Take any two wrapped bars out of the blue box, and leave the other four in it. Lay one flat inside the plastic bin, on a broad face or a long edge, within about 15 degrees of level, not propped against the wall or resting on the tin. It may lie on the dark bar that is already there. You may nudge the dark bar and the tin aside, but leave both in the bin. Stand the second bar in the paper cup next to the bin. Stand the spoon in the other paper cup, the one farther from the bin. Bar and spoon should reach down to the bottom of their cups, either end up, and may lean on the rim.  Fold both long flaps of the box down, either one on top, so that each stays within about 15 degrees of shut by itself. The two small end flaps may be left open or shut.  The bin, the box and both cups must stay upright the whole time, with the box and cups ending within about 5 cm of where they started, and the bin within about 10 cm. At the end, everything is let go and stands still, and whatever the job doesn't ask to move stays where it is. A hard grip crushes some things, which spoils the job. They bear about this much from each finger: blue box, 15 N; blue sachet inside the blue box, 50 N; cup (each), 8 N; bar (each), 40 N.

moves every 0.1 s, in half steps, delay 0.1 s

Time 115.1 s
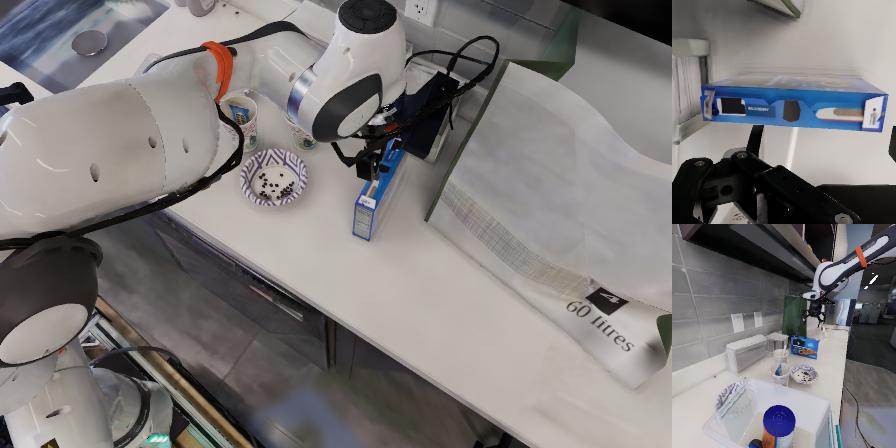C563 R522689377514599509457515411088e425598294

R494500506
R498500504
hold
hold
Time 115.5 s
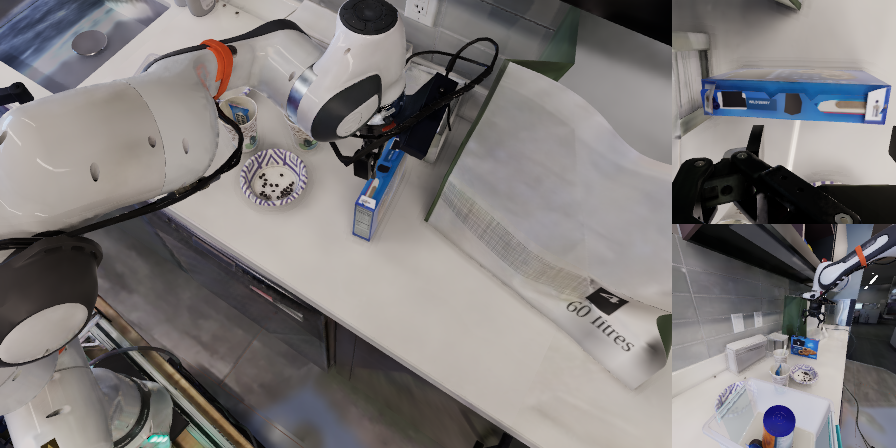C563 R521689378513599510456515411088e425598294

hold
hold
hold
hold
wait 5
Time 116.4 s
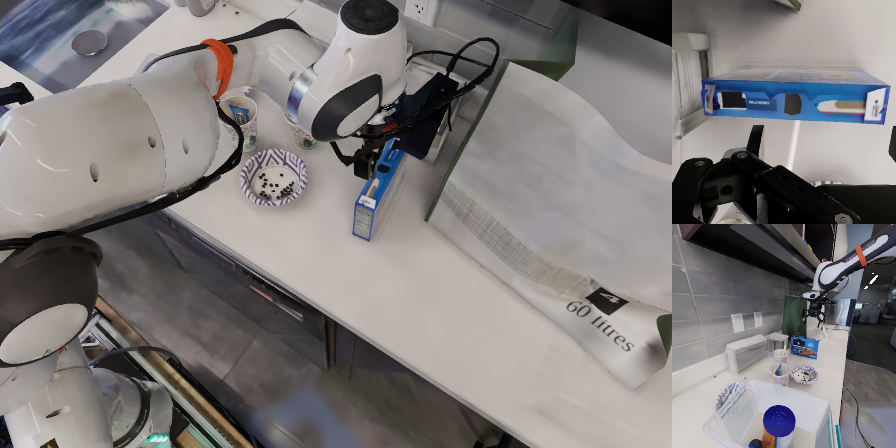C563 R521689377513599510456515411088e425598294

hold
hold
hold
hold
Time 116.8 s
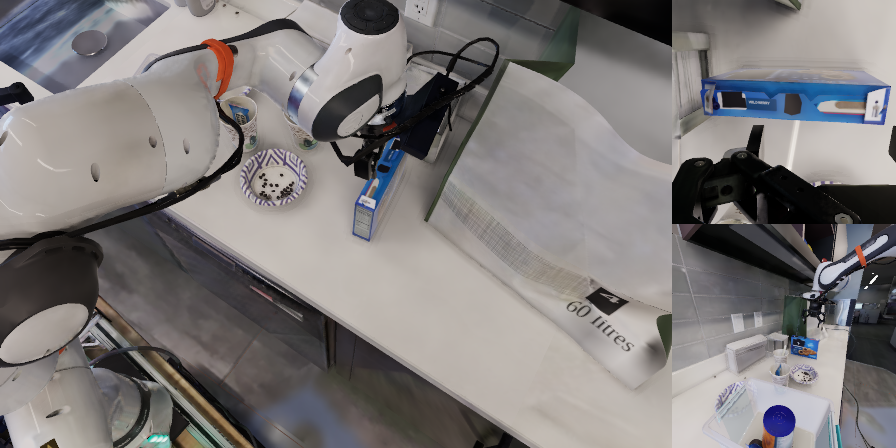C563 R521689378513599510457515411088e425598294

hold
hold
hold
hold
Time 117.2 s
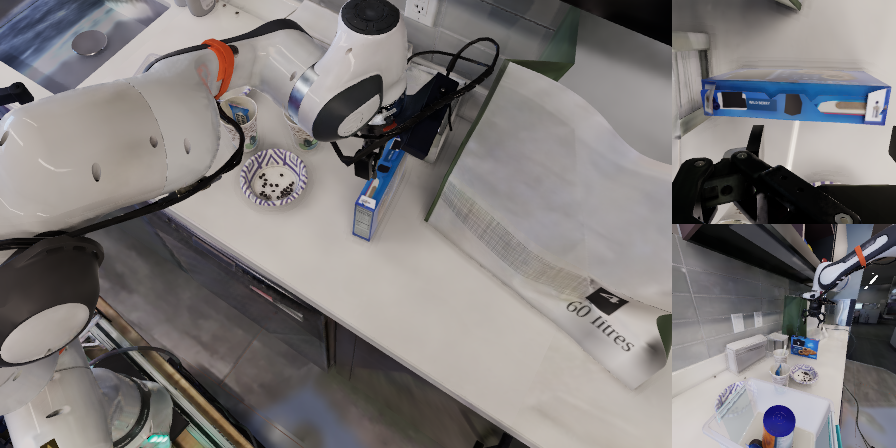C563 R521689378513599510457515411088e425598294

done
